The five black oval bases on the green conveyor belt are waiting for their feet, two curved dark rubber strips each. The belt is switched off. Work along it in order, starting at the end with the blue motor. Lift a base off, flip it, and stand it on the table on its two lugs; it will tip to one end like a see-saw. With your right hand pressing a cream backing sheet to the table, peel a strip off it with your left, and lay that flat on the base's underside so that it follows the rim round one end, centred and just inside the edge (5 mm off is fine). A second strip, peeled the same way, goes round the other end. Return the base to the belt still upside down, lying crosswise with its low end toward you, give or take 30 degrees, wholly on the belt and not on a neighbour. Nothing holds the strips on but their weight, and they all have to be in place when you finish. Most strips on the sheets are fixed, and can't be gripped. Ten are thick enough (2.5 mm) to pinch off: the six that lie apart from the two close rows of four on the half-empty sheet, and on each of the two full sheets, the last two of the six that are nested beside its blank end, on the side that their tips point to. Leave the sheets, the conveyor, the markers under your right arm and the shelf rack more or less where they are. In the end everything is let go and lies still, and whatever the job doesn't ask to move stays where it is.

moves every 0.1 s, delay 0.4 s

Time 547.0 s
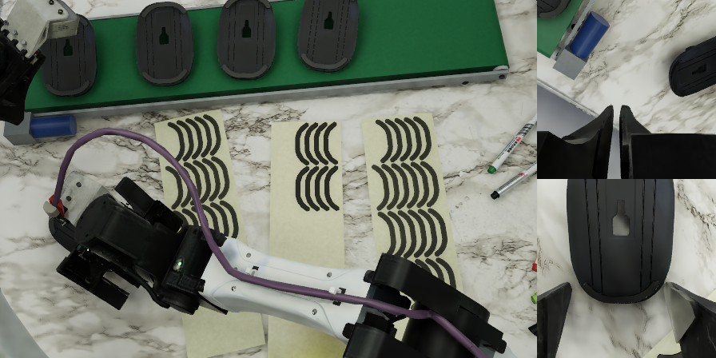C567 R427709314435564540553502584087 L403677350519597516567499426009

hold
hold
hold
hold
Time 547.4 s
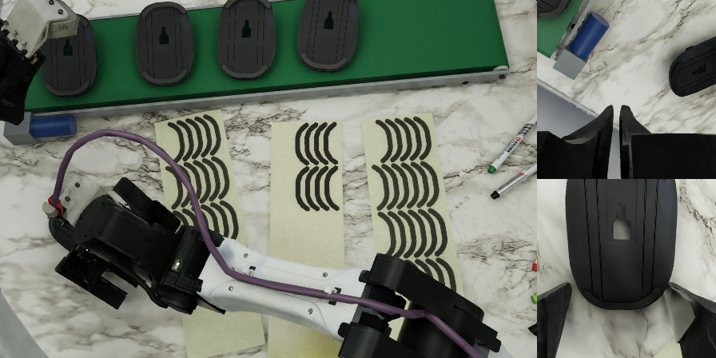C567 R427710314434564540553502585087 L403677350519597516567499426009

R502502502500501500494
R503503504500501500494
R503503504500501500489
R504504503500501499489
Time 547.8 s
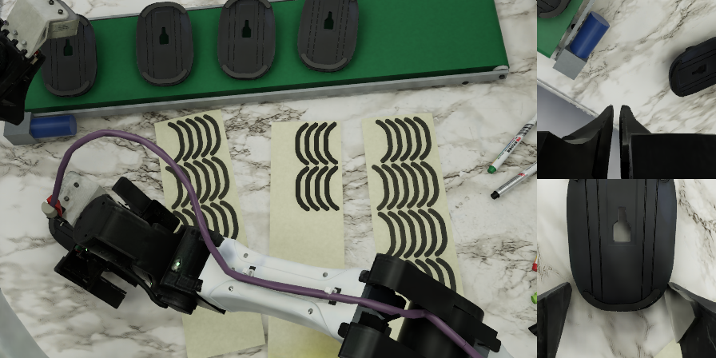C567 R426710315434563541553501585087 L403677350519597516567499426009

R504505503500501499489
R504505503500500499489
R504505502499500499494
R504505502499500499494
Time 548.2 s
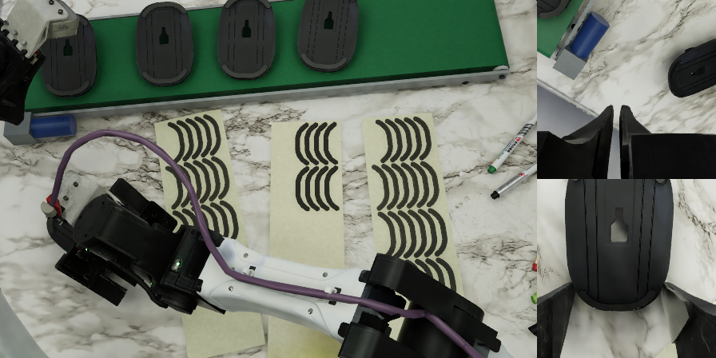C567 R426709315433563541553501585080 L403677350519597516567499426009

R504505503499501499494
R504504502499501499504
R504504501
R504504501
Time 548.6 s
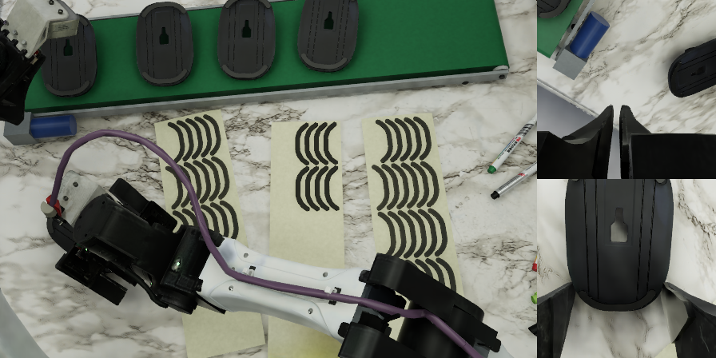C567 R426709315433562541553501585080 L403677350519597516567499426009

R504504500
R504504500
R504504500
R504504500
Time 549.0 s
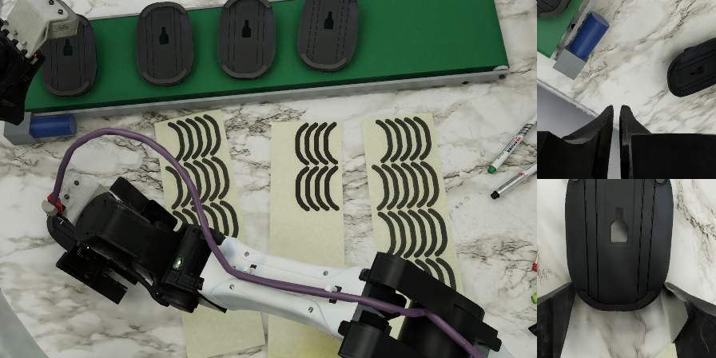C567 R426709315433562541553501585080 L403677350519597516567499426009

R504504500
R504504500
R504504500
R503502500500500498490
R503500500
R503496500500500499490
R502493500
R502489500500500501490
R501485500
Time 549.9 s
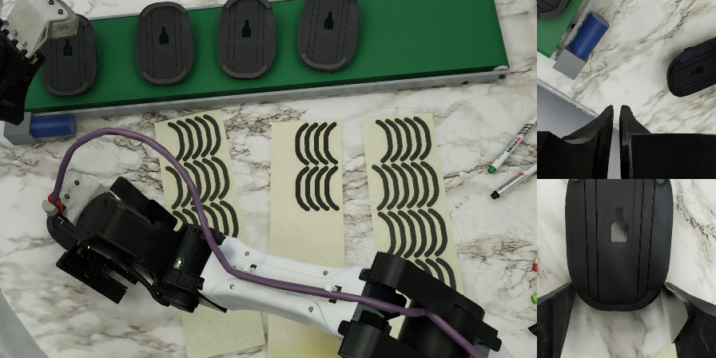C567 R426709315433562541553502585080 L403677350519597516567499426009

R501483501501500502490
R501480501
R501480501
R500481500
R500480500
R500480500
